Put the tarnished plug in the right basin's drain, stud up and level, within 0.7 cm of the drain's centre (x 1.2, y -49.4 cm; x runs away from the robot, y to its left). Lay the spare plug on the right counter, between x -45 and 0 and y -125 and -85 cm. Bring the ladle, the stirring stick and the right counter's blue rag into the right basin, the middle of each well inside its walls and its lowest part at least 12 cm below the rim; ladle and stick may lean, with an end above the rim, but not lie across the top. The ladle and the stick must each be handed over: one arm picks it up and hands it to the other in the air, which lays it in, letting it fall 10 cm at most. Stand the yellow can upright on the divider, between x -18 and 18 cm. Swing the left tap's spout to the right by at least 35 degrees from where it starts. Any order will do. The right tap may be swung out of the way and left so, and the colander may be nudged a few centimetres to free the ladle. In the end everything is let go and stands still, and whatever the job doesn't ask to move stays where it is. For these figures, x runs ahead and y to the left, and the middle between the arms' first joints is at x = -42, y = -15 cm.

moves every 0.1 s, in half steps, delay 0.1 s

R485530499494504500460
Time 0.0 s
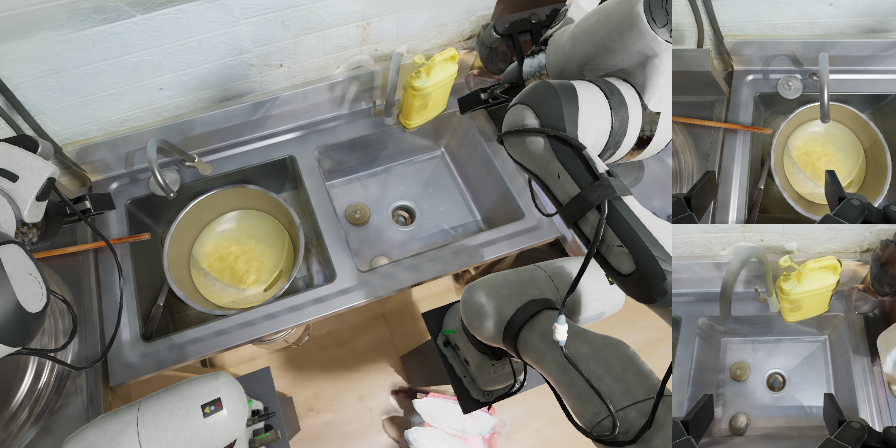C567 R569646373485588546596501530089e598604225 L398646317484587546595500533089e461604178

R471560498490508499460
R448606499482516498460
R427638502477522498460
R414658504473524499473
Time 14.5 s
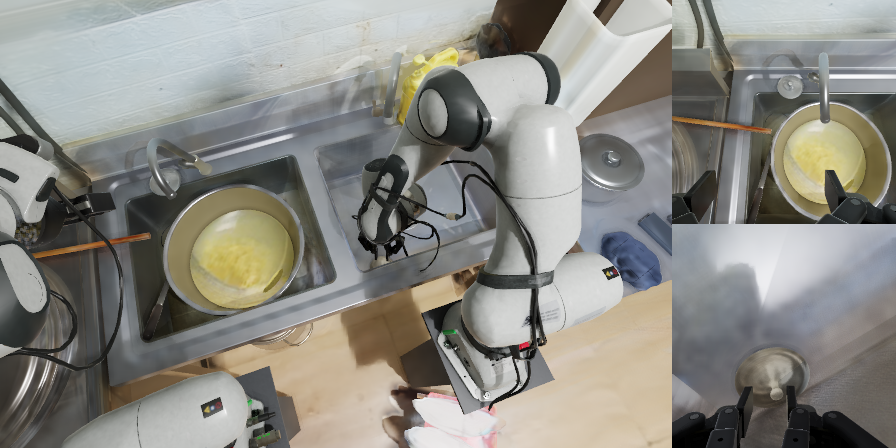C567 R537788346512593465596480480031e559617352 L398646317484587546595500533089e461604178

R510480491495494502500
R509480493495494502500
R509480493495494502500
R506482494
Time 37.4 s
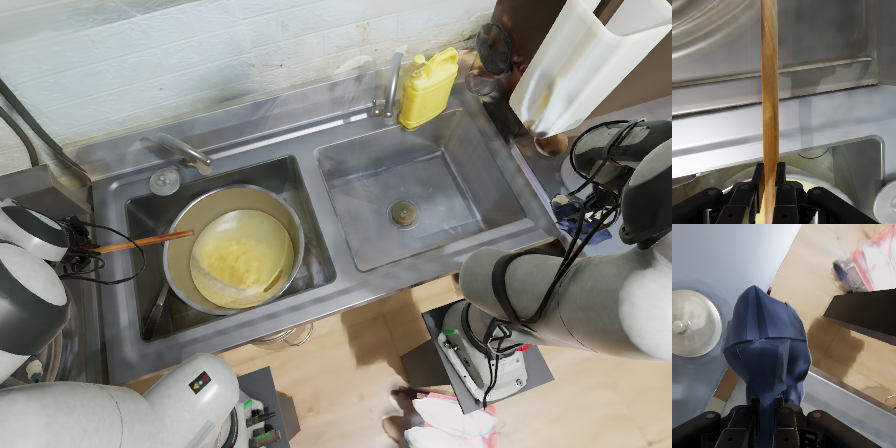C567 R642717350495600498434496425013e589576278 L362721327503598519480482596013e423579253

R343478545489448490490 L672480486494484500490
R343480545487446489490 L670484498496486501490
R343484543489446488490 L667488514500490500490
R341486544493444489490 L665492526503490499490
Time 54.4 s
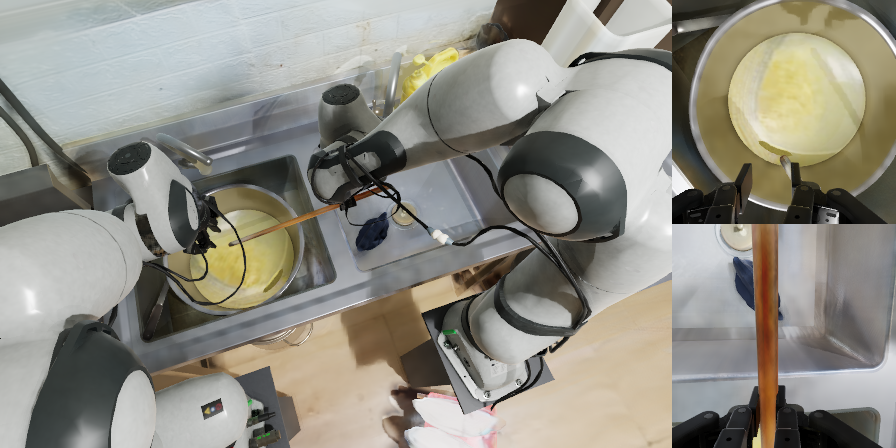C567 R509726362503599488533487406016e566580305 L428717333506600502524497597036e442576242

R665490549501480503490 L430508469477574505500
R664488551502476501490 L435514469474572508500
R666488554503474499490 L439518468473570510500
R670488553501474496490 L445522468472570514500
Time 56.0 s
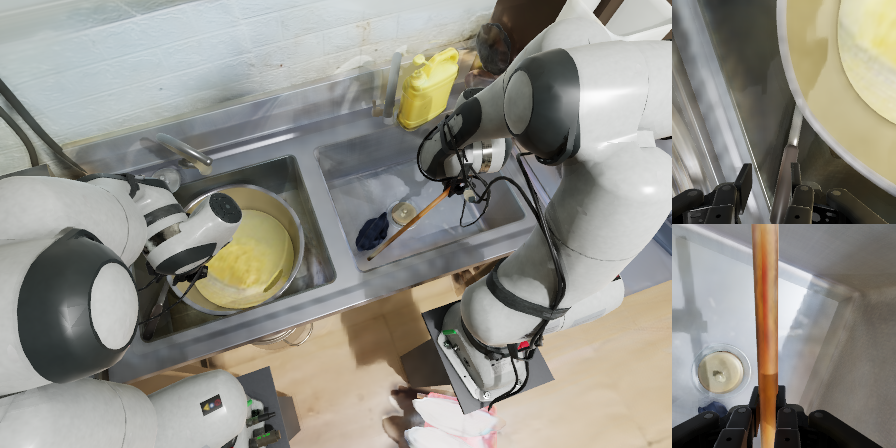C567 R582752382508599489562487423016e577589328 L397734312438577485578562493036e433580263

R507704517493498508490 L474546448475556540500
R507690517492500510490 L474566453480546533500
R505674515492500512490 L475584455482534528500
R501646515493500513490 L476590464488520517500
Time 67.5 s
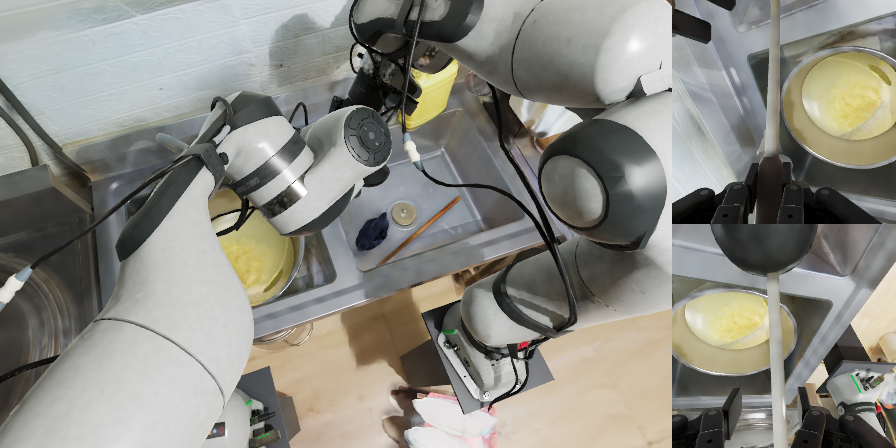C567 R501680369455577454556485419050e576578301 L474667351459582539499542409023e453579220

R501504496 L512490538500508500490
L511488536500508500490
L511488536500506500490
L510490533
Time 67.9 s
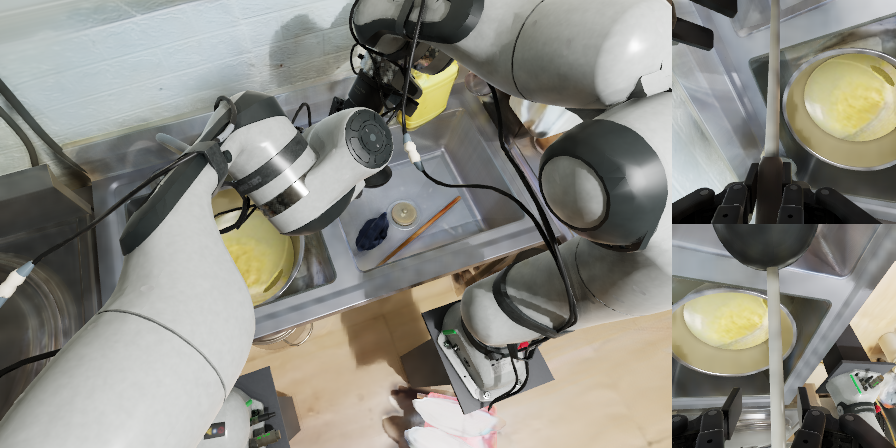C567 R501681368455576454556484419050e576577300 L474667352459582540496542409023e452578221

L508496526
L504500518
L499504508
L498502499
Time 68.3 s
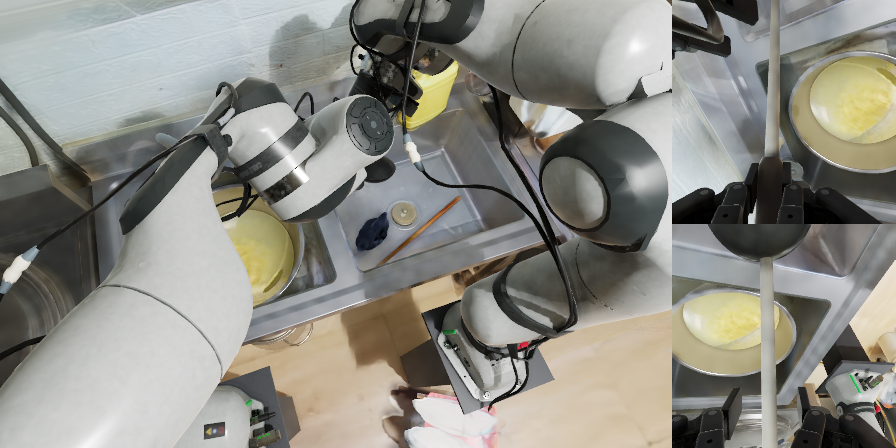C567 R501681368455577454556484419050e576577300 L476666356460583540495542409023e452577225

L498498495
L498494493
L498494493
L496494492
L496494492
L496494492
L496494492
L496494492
L498494493
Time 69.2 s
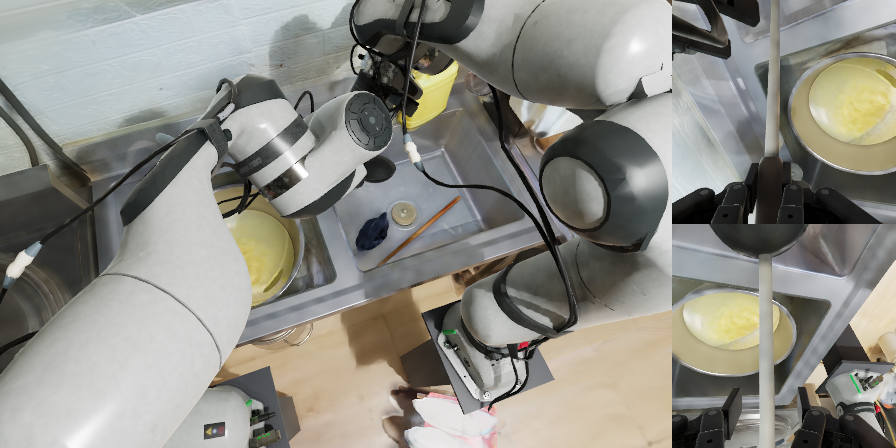C567 R501681368455577454556484419050e576577300 L476667357461583539495541409023e452577226

L498496493
L498500495
L499504496
L499506497
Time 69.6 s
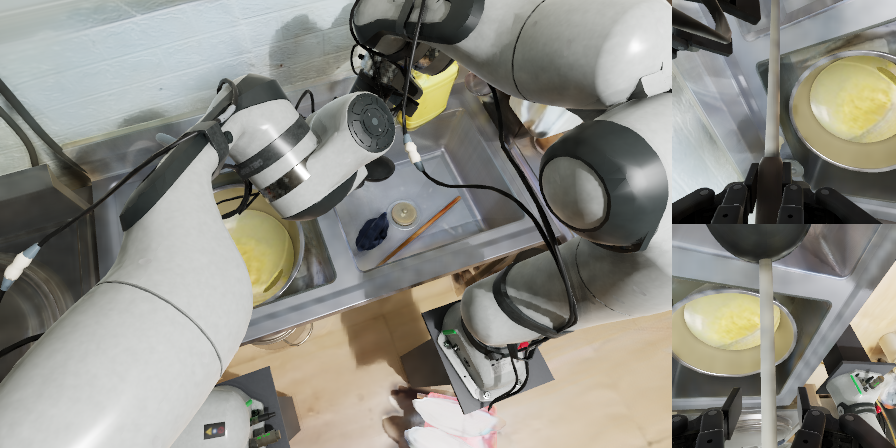C567 R501681369455577454556485419050e576577300 L476666356460582540495542409023e452577225

L499506497
L499506497
hold
hold
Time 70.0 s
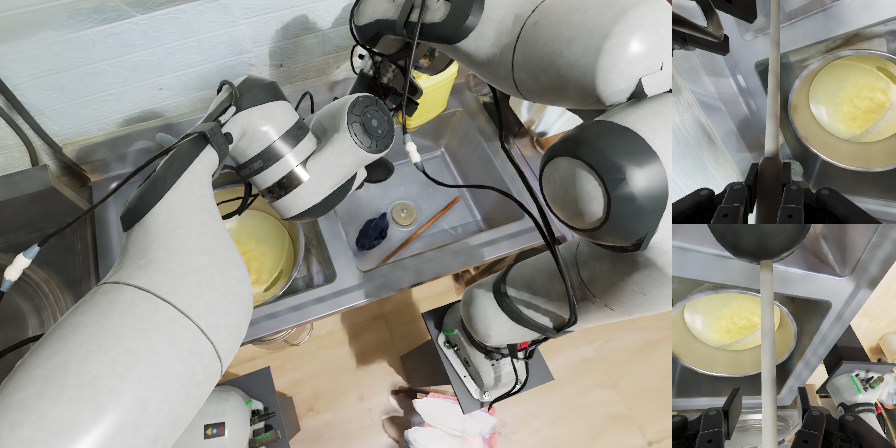C567 R501681369455577454556485419050e576577300 L475666356460582540495541409023e452577225

hold
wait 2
R486518491
R473538480501498503500
R462552470
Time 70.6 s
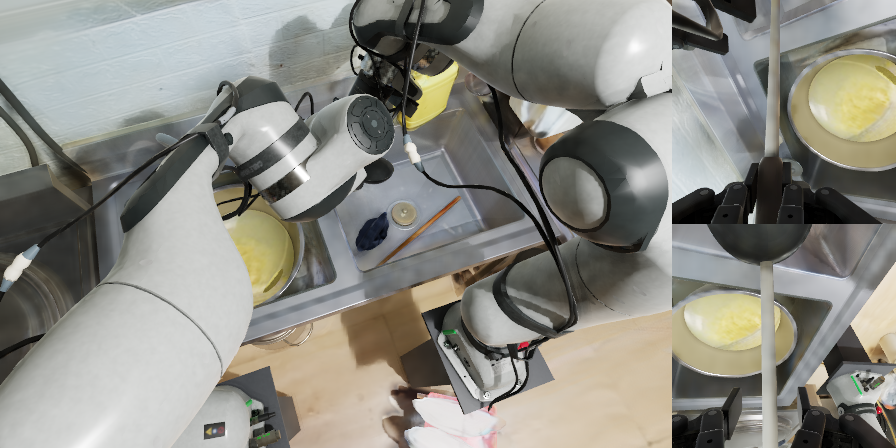C567 R501682368455577455556485419050e576577300 L475666356460582540495541409023e452577225

R455560465501496504500
R464546475500496506500
R476528490500496506500
R487514502499498508500
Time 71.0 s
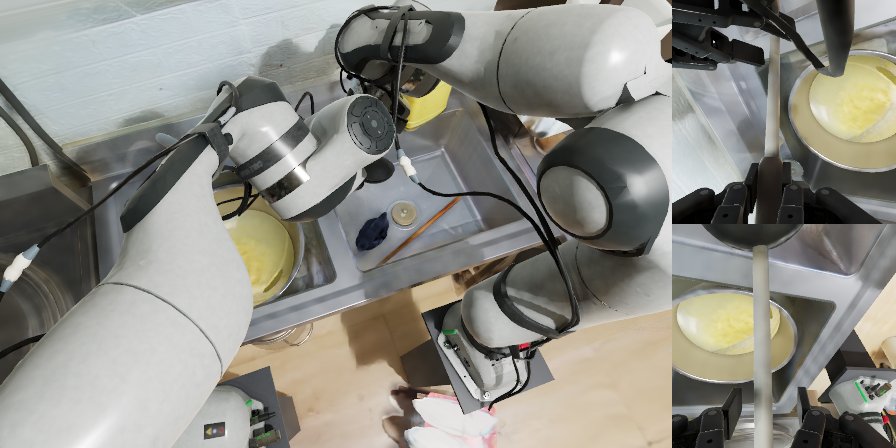C567 R496689363456578455556485419050e574578300 L476666356460582540495542409023e452577225

R491506507499498508500
R491504507499498508500
R493504508498498506500
R495506507
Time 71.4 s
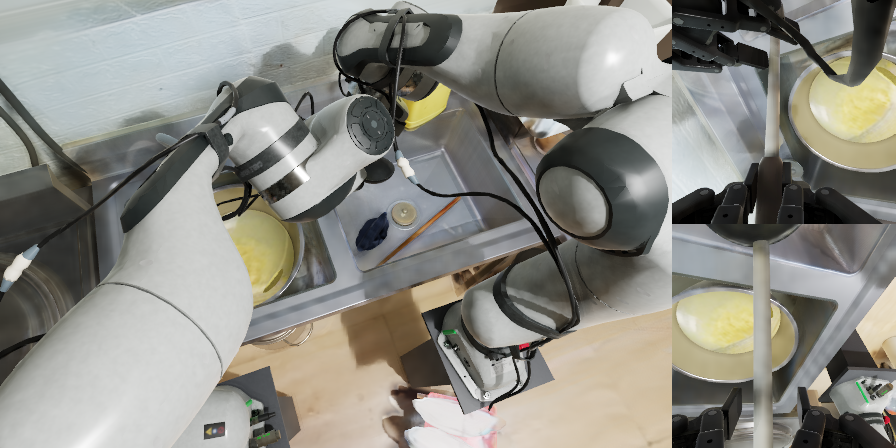C567 R495689363455578455557486419050e574578300 L476666356460582540495542409023e452577225

R497504508
R497502508
R497498508
R497496508
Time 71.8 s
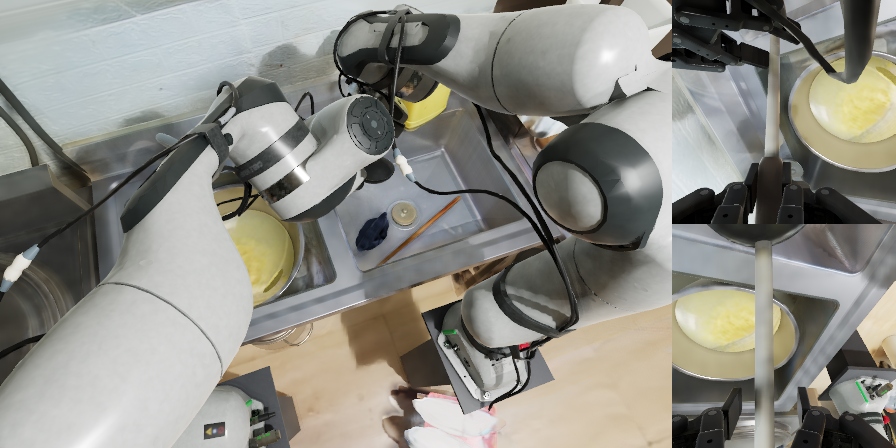C567 R495691363455577455557486419050e574578302 L476666356460582540495542409023e452577225

R497494503
R498496499
R501496498
R501498496
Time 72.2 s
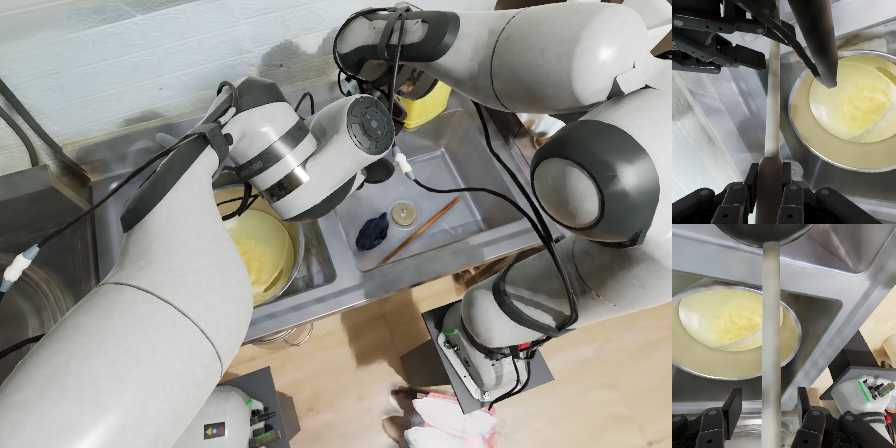C567 R494690364454577455557487419050e574578302 L476666356460582540495542409023e452577225

R501498496
R502498494
R502498494
R501498496
hold
R501500498500500500460
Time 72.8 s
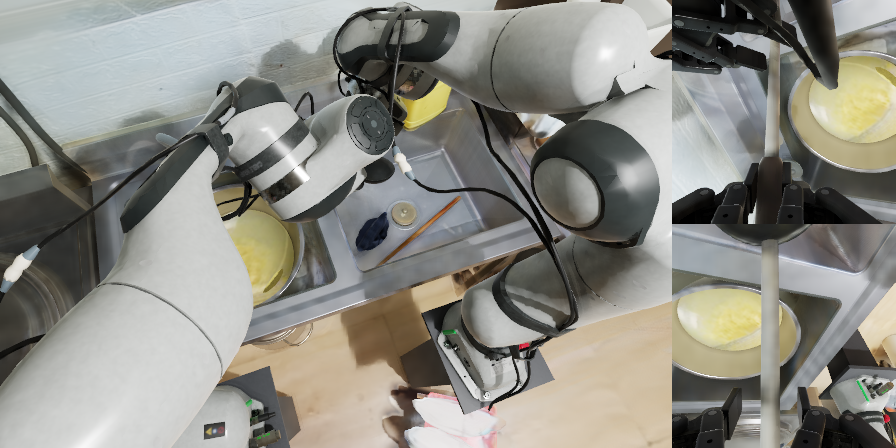C567 R494690364454576454557486419050e574578302 L476666356460583540495542409023e452577225

R500500500500500500460
R502500501500500500460
R502500501500500500466
R500500500500500500480
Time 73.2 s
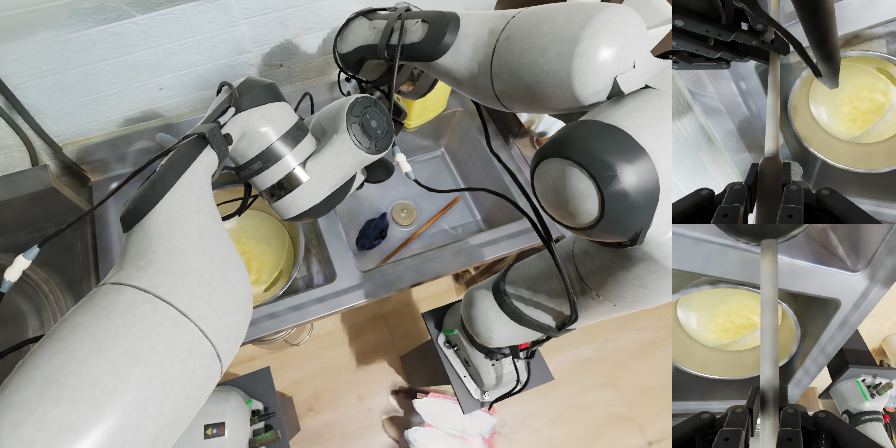C567 R495690364454576454557486419018e574578302 L476666356460583540495542409023e452577225

R500500500500500500483
R500500500500500500483
R500500500500500500483
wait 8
L500500500500500500527
L500500500500500500527
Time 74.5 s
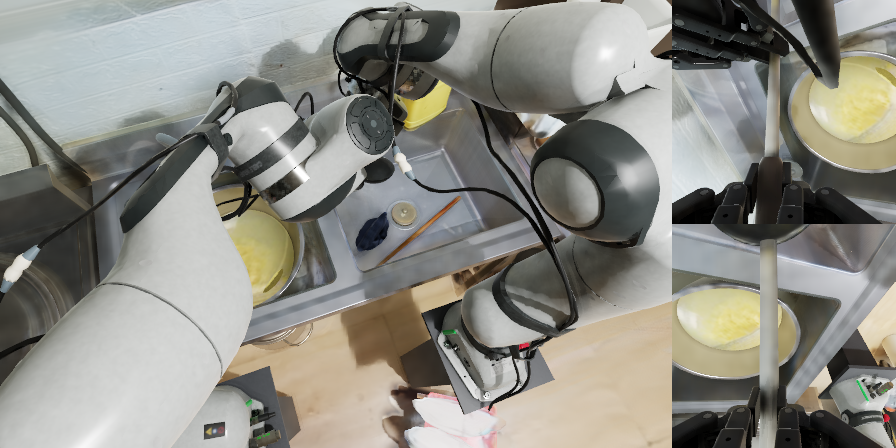C567 R495690364454576454557486419017e574578302 L476666356460583540495542409023e452577225

L500500500500500500527
L500500500499500502517
L501504498
L501506498
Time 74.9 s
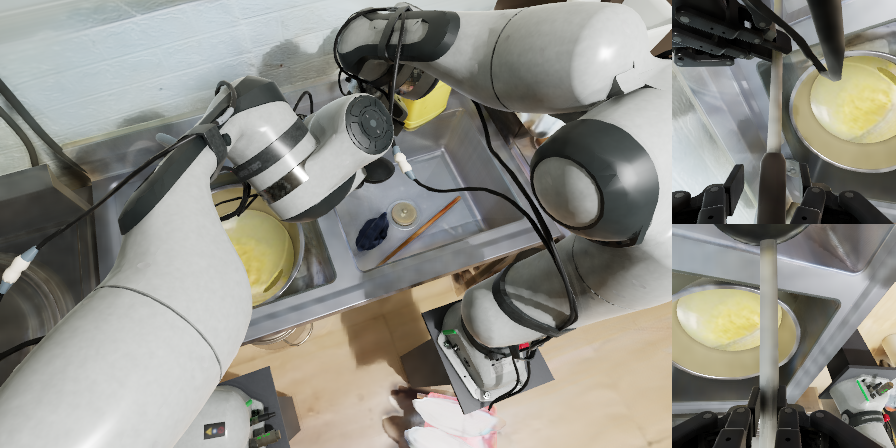C567 R495690364454576454557486419017e574578302 L475666356460582540495542409049e452578225

L501506498
L501506498
L501506498
L502504501
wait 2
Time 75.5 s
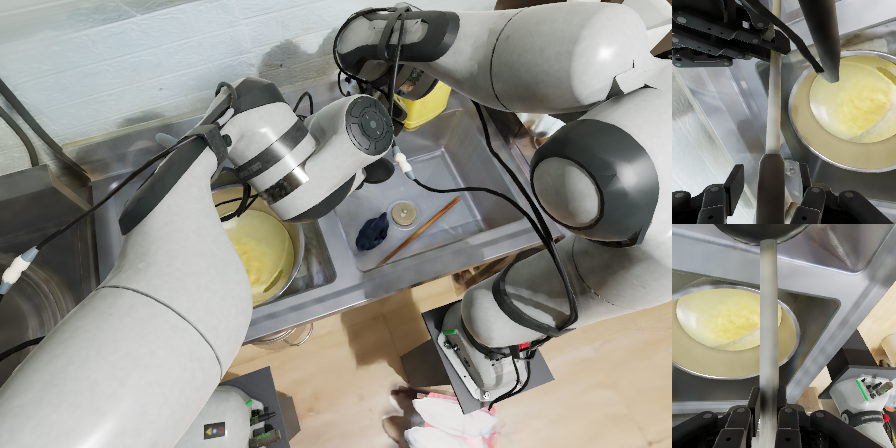C567 R495690363454576454557486419017e574578302 L475666356460582540495542409049e452578225

L513476488
L523448476498500499500
R531514502508504494490 L503432456497484484500
R560530504515508486490 L478422441495470471500
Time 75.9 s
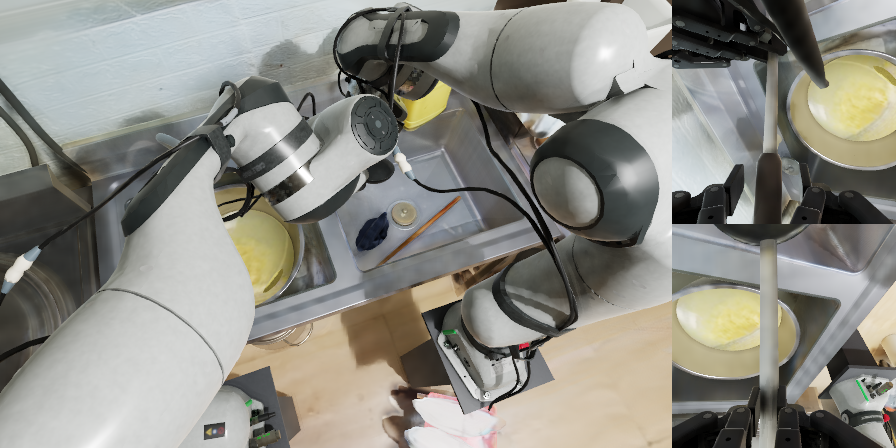C567 R495690364454576454557486419017e574578302 L477665354459583539497541409049e452578223

R608556506528514476490 L436440440493458459500
R647574503537520466490 L407462444492452455500
R668582504542520464490 L395484449492450451500
R676584506544520465490 L393504450492450451500
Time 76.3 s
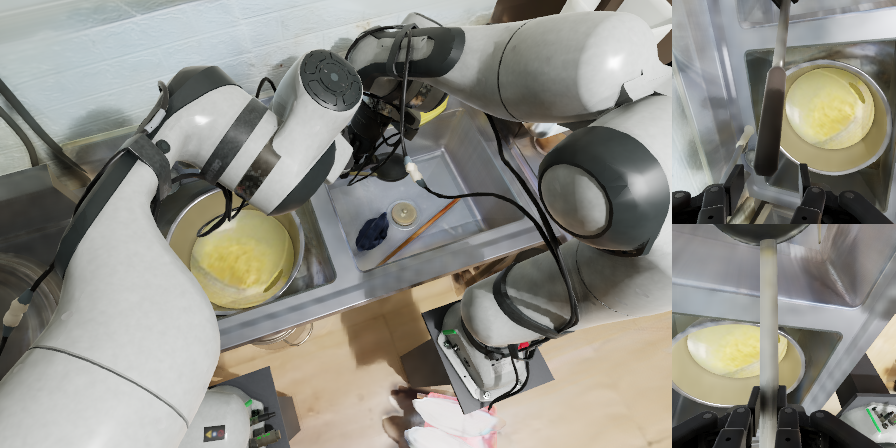C567 R507699367460585465551489415017e575577299 L468657346468591527526536410049e450579215

R672586518543516466490 L393510448492450451500
R667588531541510468490 L395510449492448451500
R656592544538504471490 L395506449493448449500
R648596556536498475490 L397504449494446449500
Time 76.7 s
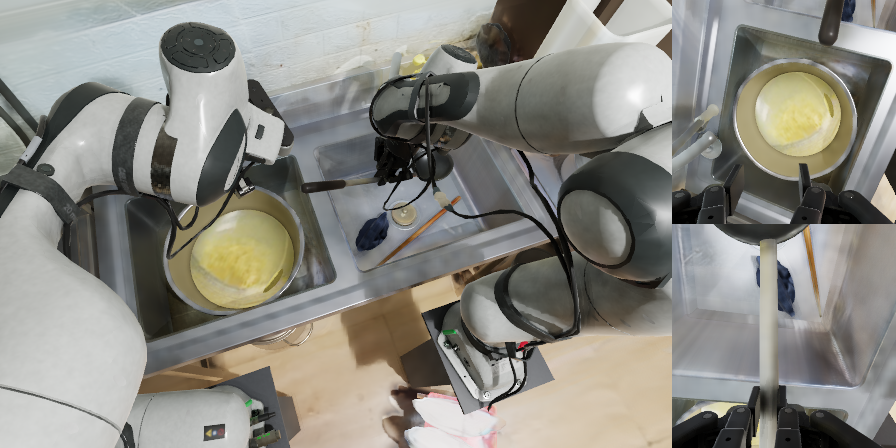C567 R531713371472595486543499410017e578576292 L451659340485598515558521421049e446580211

R638606567536494476490 L412502454497454454500
R632618571531492477490 L427502460497460461500
R603642570527492478490 L459500471498476474500
R576660569524492479490 L485498482501488484500
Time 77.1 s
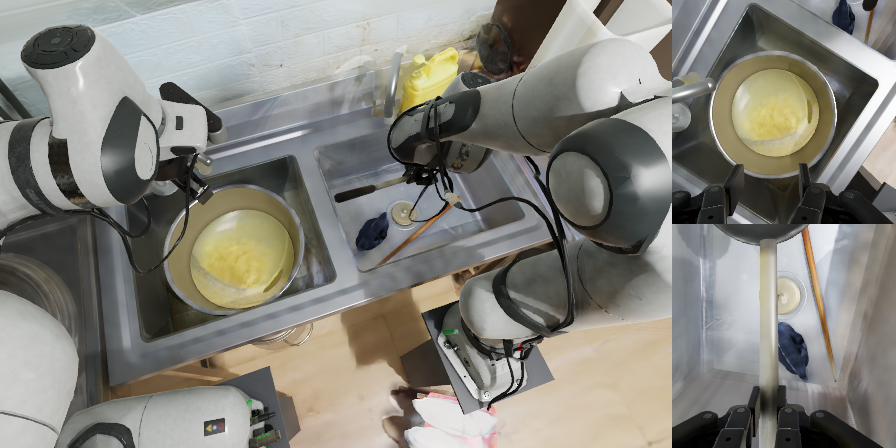C567 R551727381483598504543511410017e577578302 L436660334503599510579503438049e445581208

R540676563521492482490 L503496491503498491500
R512686563518494485490 L509494493502500494500
R490688571515496488490 L508494494
R481686580515496488490 L506494494
